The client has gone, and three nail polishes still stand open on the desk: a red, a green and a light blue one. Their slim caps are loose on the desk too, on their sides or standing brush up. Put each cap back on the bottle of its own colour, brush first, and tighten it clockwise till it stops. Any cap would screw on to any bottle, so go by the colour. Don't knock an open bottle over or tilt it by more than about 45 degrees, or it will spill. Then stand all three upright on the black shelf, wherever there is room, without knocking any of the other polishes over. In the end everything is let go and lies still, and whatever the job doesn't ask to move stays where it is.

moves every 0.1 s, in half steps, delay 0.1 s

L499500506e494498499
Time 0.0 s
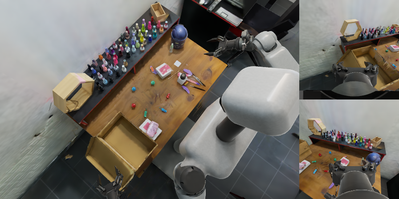C573 R583743404424559526532500595090e690709306 L444746231465562570589498546089e548710141

L497496524502504500500e480492496
L496494550504512500500e459482491
L495494576506516503500e437474490
L496496596508518501500e420468492
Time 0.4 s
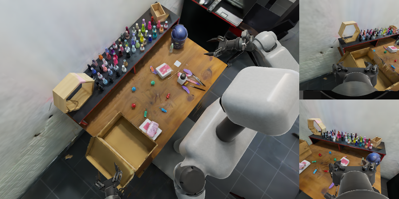C573 R583743404424559526532500595090e690709306 L443745238467560573591498542089e542708140

L506500616510520497500e402464496
L516504635513522494500e387462504
L526510646513522490500e373462515
L540518652514520486500e366462528
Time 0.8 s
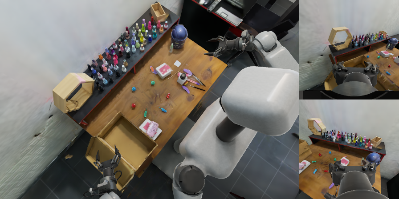C573 R583743404424559526532500595090e690709306 L444744263479553582595493529089e522701141

L554528654512516481500e362468541
L570540654511514475500e358476557
L587550648508512471500e360484573
L598564637502510466500e364492588
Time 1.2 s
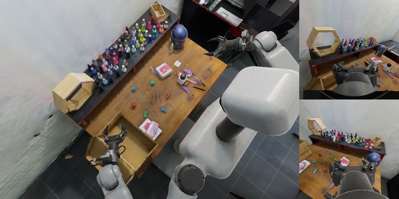C573 R583743404424559526532500595090e690709306 L454749295494547588595477519089e494695150

L612574625498506464500e375504599
L618582609492502463500e388514609
L626594586486502464500e401520615
L633594569482500466500e417528617
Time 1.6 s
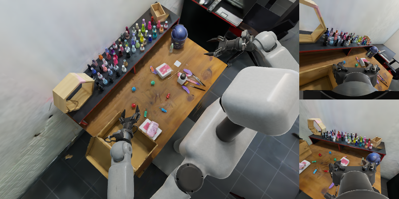C573 R583743404424559526532500595090e690709306 L475764319508548587587453518089e469696170

L635598549478500467500e434534615
L631590532477500471500e448536609
L621582515475500475500e462536596
L609572501476502481500e473534585
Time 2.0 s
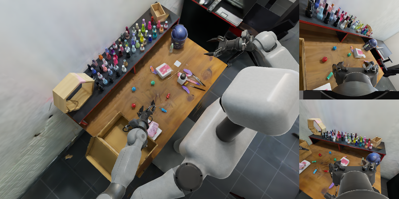C573 R583743404424559526532500595090e690709306 L500782329518558579574439528089e456702193

L591556497482502486500e483528570
L569542492485502488500e490522551
L543524493491502493500e494514530
L516510498e499506512
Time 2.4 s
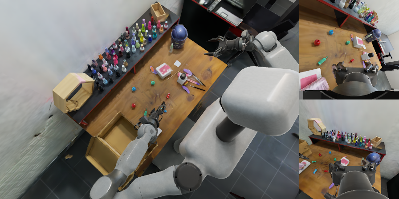C573 R583743404424559526532500595090e690709306 L516793329525566571568436535089e452707205

L504502500
hold
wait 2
L501506504498498502500e499502512
L496522516492494503500e493506537
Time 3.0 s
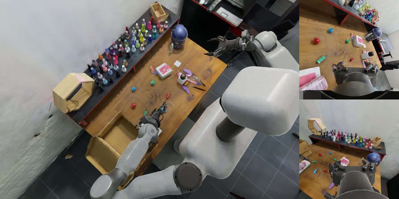C573 R583743404424559526532500595090e690709306 L518794329525566570568436536089e452708208

L495540528483488506500e489510571
L492556535477482509500e491514604
L498566536470480512500e496514629
L503572527464478516500e508512644
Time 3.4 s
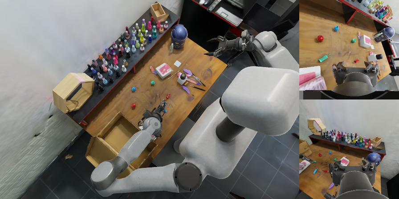C573 R583743404424559526532500595090e690709306 L516803334514577562566446552089e451710224

L512568514458476517500e521510654
L521558493455478519500e534506651
L529544479457480519500e545500643
L534530468459482519500e553498629
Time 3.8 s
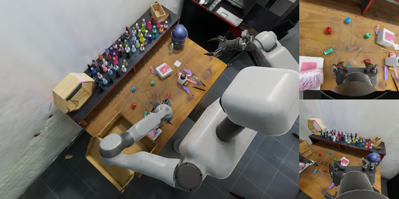C573 R583743404424559526532500595090e690709306 L520817333495593535559474576089e456712253

L535516464464486518500e553496607
L528506469472490515500e545496578
L514500482485494508500e529496546
L505500495494498503500e510498517
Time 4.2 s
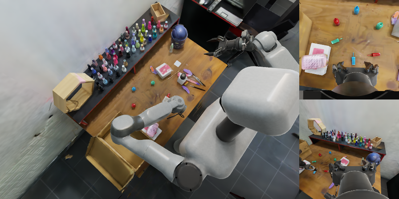C573 R583743404424559526532500595090e690709306 L526821326483598512553499585089e465712273

hold
hold
hold
hold
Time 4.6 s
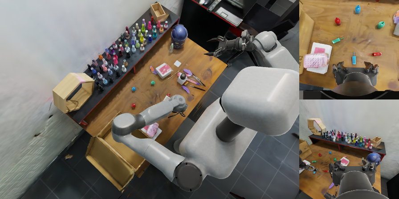C573 R583743404424559526532500595090e690709307 L526821326482598509553502585089e466712275

R498500502e501498504
R493502509500496500500e502492518
R484506518502492498500e503484539
R473512527502490496500e503476559
R460518531502486496500e498468578
R447522536500482496500e494462596
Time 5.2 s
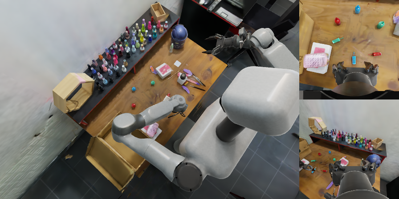C573 R579745408423560523527498596090e690706315 L526821326482598510553502585089e466712275

R437530539501480494500e484460611
R423538539503478494500e473460624
R409550535501476494500e460460632
R398560530499474494500e444464640
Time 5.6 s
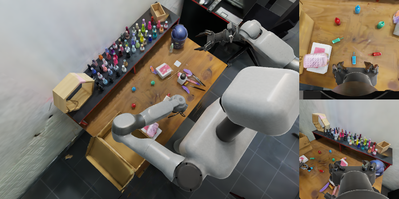C573 R566750416422561514514495599090e686699336 L526821326482598509553502585089e466712275

R385570520499474494500e428470642
R374582509499472496500e412480640
R366592494499470496500e395490636
R359602481497472496500e381500628
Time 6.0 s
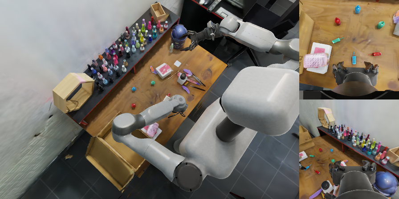C573 R544763421422563501497495600090e672694362 L526821326482598509553502585089e466712275

R354610462496472498500e369514617
R356616444496470500500e361528602
R360618426494472499500e357536585
R363614415494474499500e355542569
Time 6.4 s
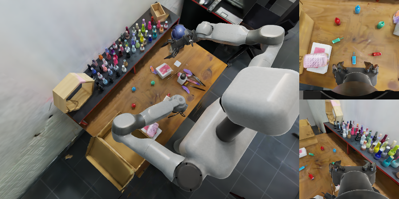C573 R517783415423563486479496598090e648696383 L526821326482598509553502585089e466712275

R367608401494474501500e357550551
R378606390494476503500e363556536
R391596386494478503500e373558519
R405588386494480503500e384556508
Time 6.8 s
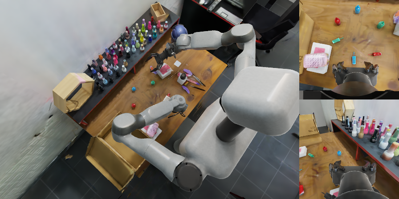C573 R492803397425560472463498593090e621705392 L526821326482598509553502585089e466712275

R417574391493482505500e397552499
R434564401496484503500e414546493
R448550417496488503500e433538490
R461534437496492503500e451528490
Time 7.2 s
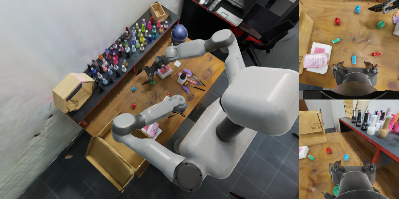C573 R476816378427556461453500588090e603715393 L526821326482598509553502585089e466712275

R479522461e471518492
R492510483e488508497
R497504496
hold
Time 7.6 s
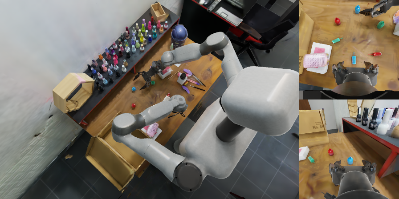C573 R473819371427555459451501587090e598718391 L526821326482598509553502585089e466712275

hold
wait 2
R495510493500500500462 L500510500500500500460
R487518488500500500462 L500520500500500500460
R484522484500498500471 L500528500500500500460e503532490
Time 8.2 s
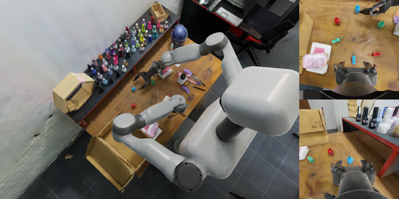C573 R472820371427555459451501587071e597719391 L526822326482598510553501585070e466713275

R486518486500498500490 L498524500500500500478e503532488
R486518486 L498524498500498500490
R486520486 L496524501
R484522486 L498528498
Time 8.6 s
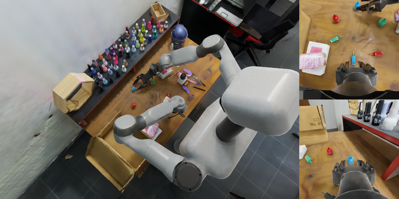C573 R469824368428555458450501587052e593721390 L527826326482598510553501585039e467717274

R487516490 L500518498
R489512493 L498514498
R489510495 L498514500
R493506495500502500461 L498512498500500500468
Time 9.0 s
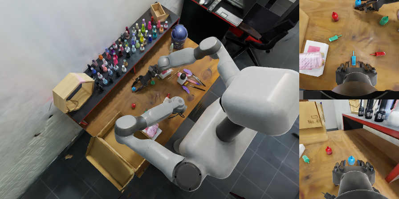C573 R467828367428555458450501587052e590724389 L527830326481598510553501585039e468719274

R496502498500500500461 L500506500500500500468
R498500498500500500472 L498502500500500500478
R498500500500500500488 L498502500500500500492
R500500498500500500488 L498502500500500500492
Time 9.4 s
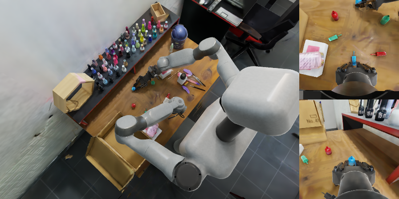C573 R466828367428555459451501587026e589724388 L527831326482598510553501585015e468720273

R500500498500500500488 L498500500500500500492
R500476496500504500490 L494458499506502497490
R501452492500506500490 L490416499515504494490
R502434484500508502490 L480394502525506491490
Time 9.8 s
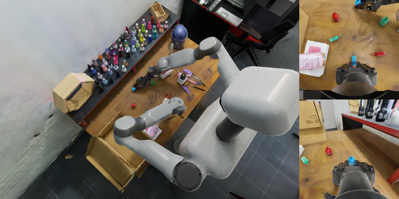C573 R466826365427556460452501588026e591723389 L526826326483598513553498585015e465717270

R500432482500512502490 L474396501532508488490
R504434468500512502490 L460400495532508486490
R503432462500512502490 L456400495532508486490
R504432454500512502490 L448404494532506488490
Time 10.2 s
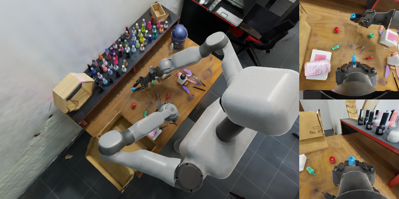C573 R467815360424556466460501592026e598717392 L519806327492594534556476579015e454705250

R502430450500512502490 L444406495532508488490e474438348
R505432442498512502490 L436408494532508488490e492442338
R505432440498512502490 L430412493532506488490
R506434438500510502490 L429418491532504488490
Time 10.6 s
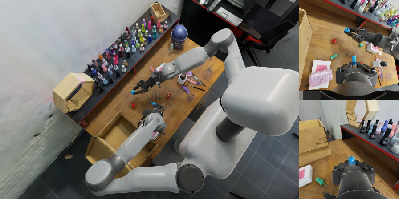C573 R467803350421556474469501595026e603713393 L507787326504583555557453567015e449694219

R504432436500510502490 L424420493532504488490
R504432436500512502490 L424424495532506488490
R504432436500512502490 L420426496531504490490
R501456458 L446458497525530527490
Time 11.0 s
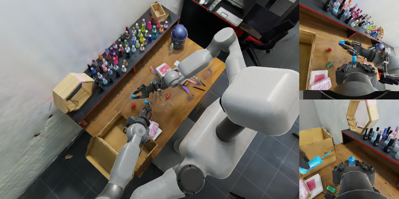C573 R469791339419556482478500598026e604712393 L494770325515567572555433550015e456691191

R499480478 L474486499520554567490
R498496500 L498500500517564579490
L504500500515564578490
L506498501515566578490
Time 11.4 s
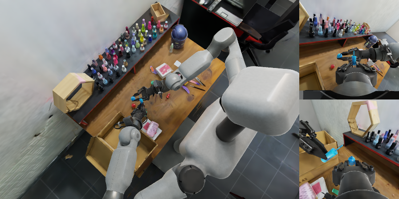C573 R469788335419555482479501598026e604712393 L489767325514563576592464513015e458689186

L506496499517566579490
L504498499517566579490
L508498499517566579490
L506498499517566579490
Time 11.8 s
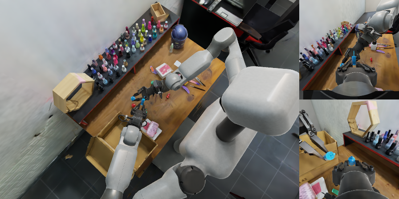C573 R469787335419555483479500598026e604712393 L489768324514563577590524465015e458685188

L508500497517566579490
L506500499517564579490
L508500497515566578490
L506500497515566578490
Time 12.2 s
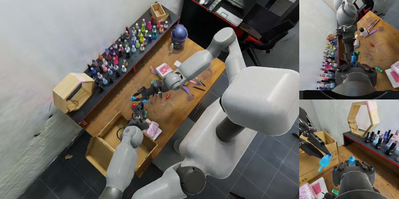C573 R469787335419555483479500598026e604712393 L489768324514561578536570438015e457680190

L504500499515566578490
L506502497515566578490
L504500497517566579490
L504502497517566579490
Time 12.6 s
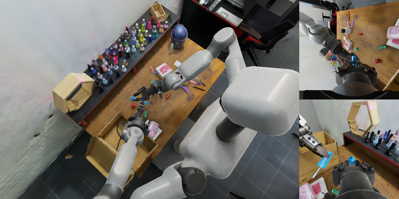C573 R469787335419555483479500598026e604712393 L488768324515561578460576449015e456673194

L504502497515564578490
L502502496515564578490
L500500498517564579490
L498502498516564581490e506444549
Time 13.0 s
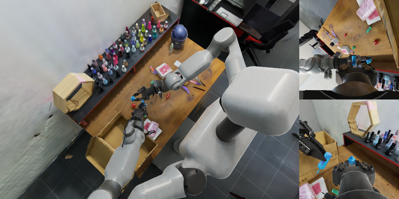C573 R469787335419555483479500598026e604712393 L488768324517561577408538491015e457666200

L498502498514564580490e507440555
R502476480500504500490 L472476495521538541490
R503454458500510500490 L444446495528514499490
R503436442498510502490 L424438495532502488490
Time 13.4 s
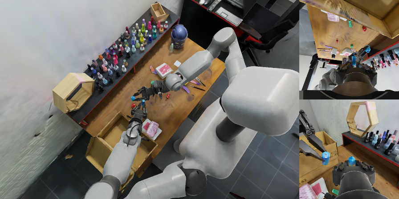C573 R469785334418556486483500599026e603712393 L487764324522556580404498528015e458659203

R503436442498508502490 L432438498531502490490
R502436454500510502490 L444442497531504490490
R501438458500510502490 L452442498531506490490
R500438468498510502490 L466448498532506488490
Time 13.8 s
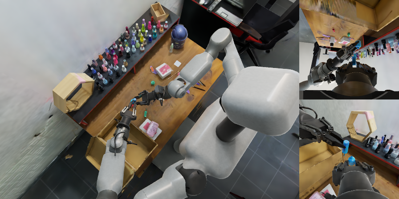C573 R470773326417556493492500600026e598712393 L476751324530534589405499532015e460666190

R499436476498510502490 L474448499532504488490e500564464
R497458488 L484474498517502492490e502550470
R497482490 L490490501506498497490
L498496502
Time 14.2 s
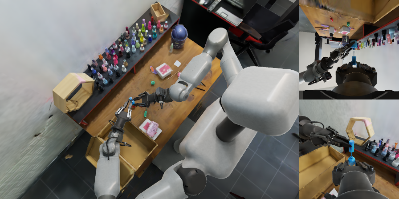C573 R470764322417555497498501600026e593712393 L472744324535517592406500535015e460675185

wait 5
R500500500 L502500500
R500496500 L504504500498500500490
R500492500 L504508499e504524484
R500486500 L502512498e504532482
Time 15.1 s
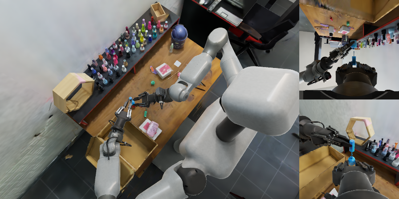C573 R470763322417555497497501600026e593712393 L472744324534517592406500534015e461676185

R500486500 L500510500
R500486502 L500512502
R500488502 L498512500
R500488502 L500512500e501524492
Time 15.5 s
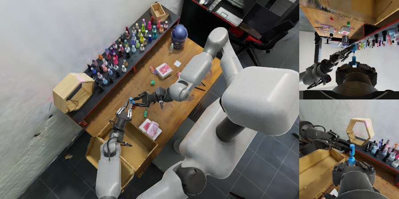C573 R470761322417555497497501600026e592711393 L472746324534517593406501534015e461680183

R500488502 L500510500e503528488
R500488502 L496510500
R500488502 L498510500
R500492502 L498508500
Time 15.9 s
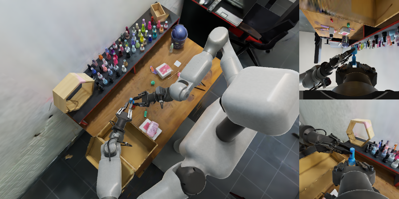C573 R470760322417555497497501600026e592710393 L472747324534517593406501534015e461683182

R500490502 L500508502e500516496
R500490502 L502508502e501520494
R500492498500482500490 L500504500500518500490
R500494496500466500490 L502504498500536500490
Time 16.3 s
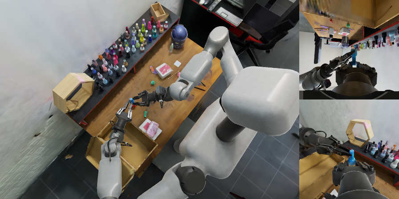C573 R470759322417556495495501600026e594709393 L472749323536517592407501536015e460685182

R499492506500462502490 L498502504500540502490
R499494506500462502490 L497502506500540502490e470512565
R499494508500462500490 L497502506500540502490e472522567
R497494508500462500490 L495500507500540502490
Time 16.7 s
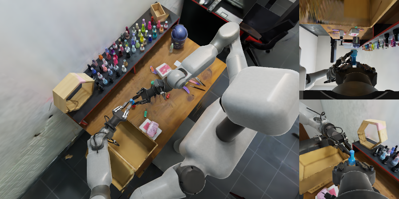C573 R470759320422556471466501594026e604703395 L473749323561517578421502561015e455685194

R497494510500462502490 L495500507500540502490
R495494509500462502490e492468503 L495502507502540502490
R495496509500462502490e478470501 L493502509502538502490e482538582
R493496509502462502490 L491504509500538502490e488544583
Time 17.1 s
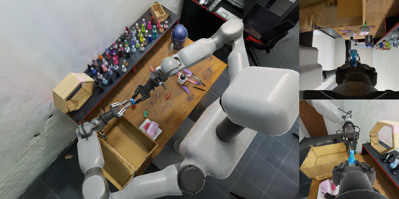C573 R471758320434555449440502580026e605698395 L474749323581517556443501582015e450688210

R493496507502462500490 L491502509500520502490
R500500500500500500490 L500500500500500500490
R500500500500500500490 L500500500500500500490
R511500495498490500490 L508502499
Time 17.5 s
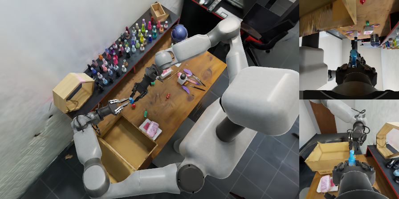C573 R471758320442556440429502570026e600695395 L474748323587517546453500588016e449693218

R497500510 L497500510
hold
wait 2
R500498500500494500490
R500498500500488500490
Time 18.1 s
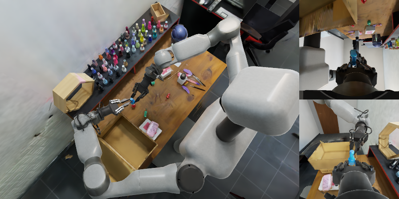C573 R471758320444555438426502568026e600695395 L474748324588517545455500589016e449693219

R500500500500500500490 L500500500
R500500500500500500490
R504500499
hold
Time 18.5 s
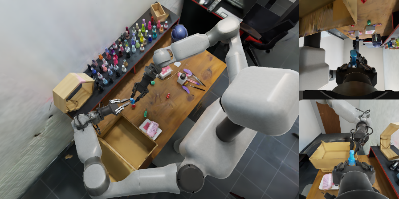C573 R471758320446555436425502566026e599695395 L474748324588517545455500589016e449693219

hold
hold
L500500500500500500530
L500500500500500500530
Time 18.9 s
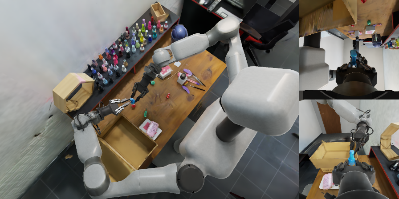C573 R471758320447555436424502565026e599695395 L474748324588517545455500589018e449693219

L500500500500500500525
L500500500500500500508
hold
hold
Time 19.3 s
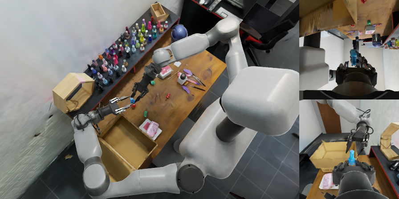C573 R472758320447555436424502565026e598695395 L474748324588517545455500589045e449693219

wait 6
R498502498e498498500
R496510498496504498490e492492499
R490522499490508497490e484484500
R485536506487512494490e476474499
R481552522487516492490e468466496
R479562544489524491490e464460496
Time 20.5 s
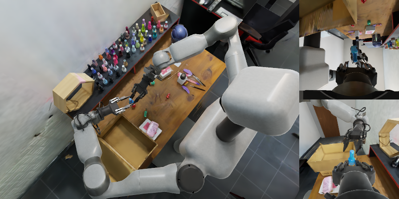C573 R469763321443551435429510570026e595691395 L474748324588517545455500589045e449693219

R475570571493532489490e463454493
R477574602497538492490e463448489
R479574634503542492490e461446487
R488572666509546493490e464444485
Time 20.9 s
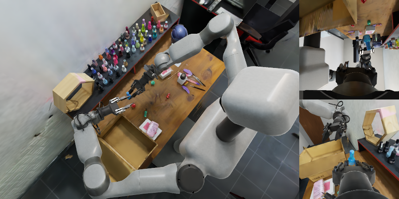C573 R463776337431550448449518584026e588683393 L474748324588517545455500589045e449693219

R495554689513548496490e468444484
R508538700518548498490e472446482
R514520697520544500490e476452483
R521506672520536500490e482460484
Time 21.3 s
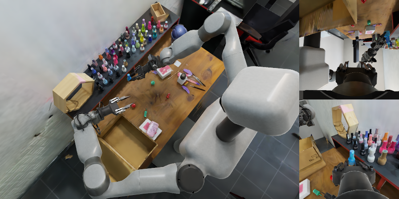C573 R463786374419554478481511598026e582673391 L474748324588517545455500589045e449693219

R520496635516526500490e487468488
R512492582510516501490e491480491
R504494535506506501490e497490496
R501498506
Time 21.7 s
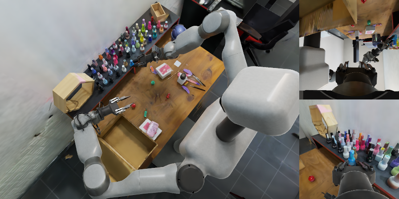C573 R466786398416555497498502600026e580668388 L474748324588517545455500589045e449693219

hold
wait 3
R491508509
R482516518
R482520514
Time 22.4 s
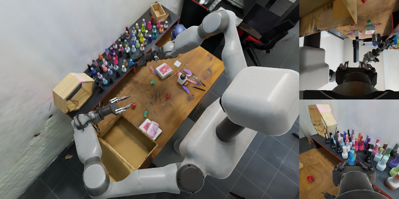C573 R465786399416555497498501600026e579668388 L474748324588517545455500589045e449693219

R491522507
R496520500
R498518500
R498510500500500500514
